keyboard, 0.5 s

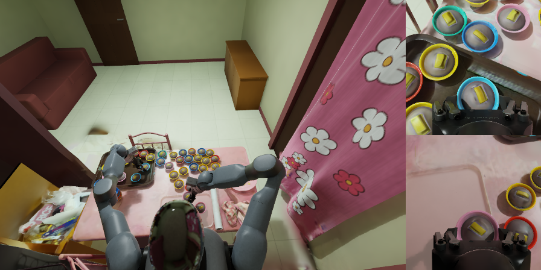R -118 1122 459, -42 91 6, 13 0 99, 70. L -484 1175 727, 30 94 16, 49 0 -87, 74. Camera 1206, -1 74 67, 100 2 0

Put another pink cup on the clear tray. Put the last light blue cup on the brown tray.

R> a10 f53 s42 x3 L> f1 z15
